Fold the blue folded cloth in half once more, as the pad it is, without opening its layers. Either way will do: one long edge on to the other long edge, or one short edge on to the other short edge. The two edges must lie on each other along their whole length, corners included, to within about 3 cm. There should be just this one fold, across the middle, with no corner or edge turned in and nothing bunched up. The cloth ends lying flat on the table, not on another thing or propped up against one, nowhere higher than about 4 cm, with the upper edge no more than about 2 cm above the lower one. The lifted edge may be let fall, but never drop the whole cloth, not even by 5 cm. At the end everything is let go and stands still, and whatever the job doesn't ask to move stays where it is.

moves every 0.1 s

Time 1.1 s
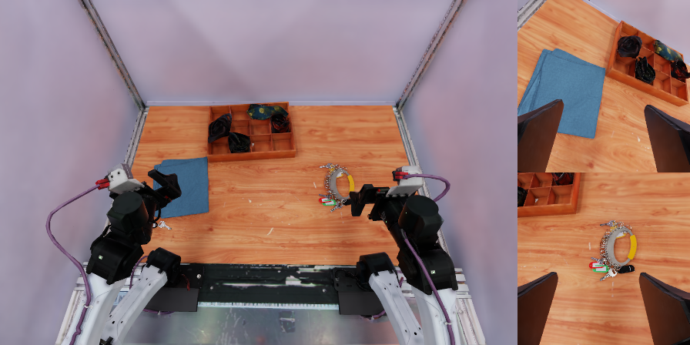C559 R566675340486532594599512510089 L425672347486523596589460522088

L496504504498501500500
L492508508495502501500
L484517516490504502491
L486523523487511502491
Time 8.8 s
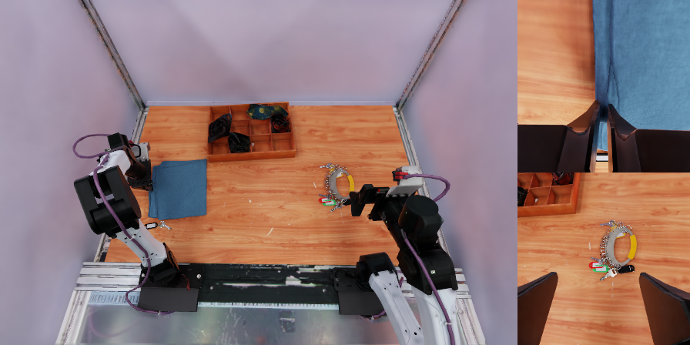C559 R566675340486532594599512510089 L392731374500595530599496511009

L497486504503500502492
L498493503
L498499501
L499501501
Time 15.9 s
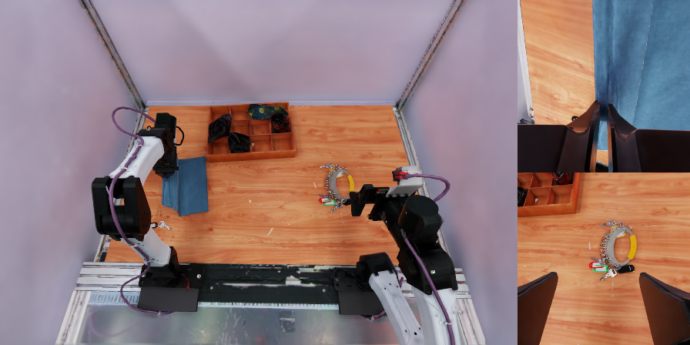C559 R566675340486532594599512510089 L408715377469591526595527516009

L463486494502509490492
L480481496502509495491
L498474499503510500492
L523472503502510508492
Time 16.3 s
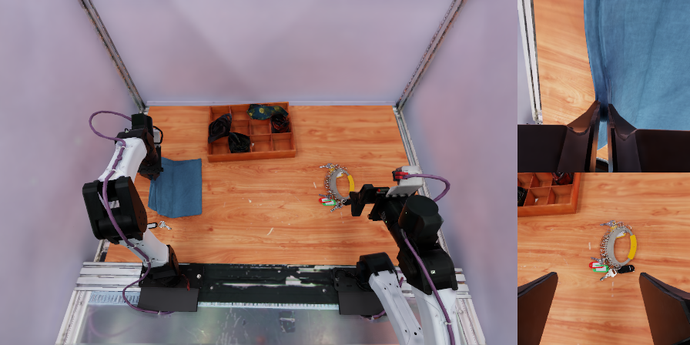C559 R566675340486532594599512510089 L400715375475594525596521516009

L538472504502508514492
L539475502502506516492
L536484500501501519492
L529492499501498522492
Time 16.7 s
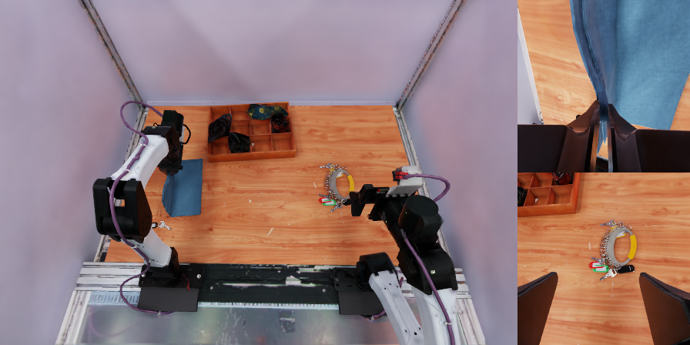C559 R566675340486532594599512510089 L416712378467590529594533505009

L520496499501496522492
L521506499500496523492
L518509499501496524492
L513506499501496522492
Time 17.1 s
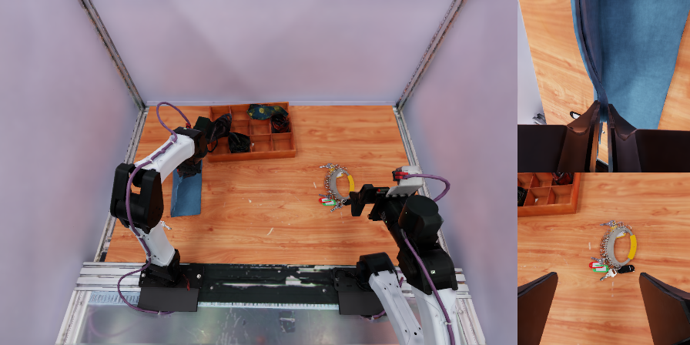C559 R566675340486532594599512510089 L424717378453584527588548505009

L511507499501497521492
L507503499502497519492
L504500500502498518491
L501497499502498516492
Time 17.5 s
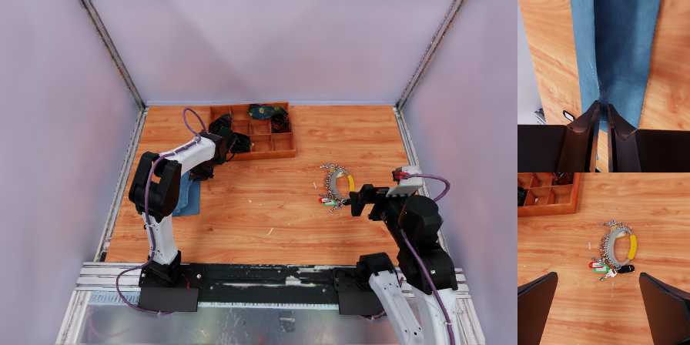C559 R566675340486532594599512510089 L431724379440576526580560505009

L501495499502499514491
L499492499502499512492
L498491499501500511492
L498491499500501511491
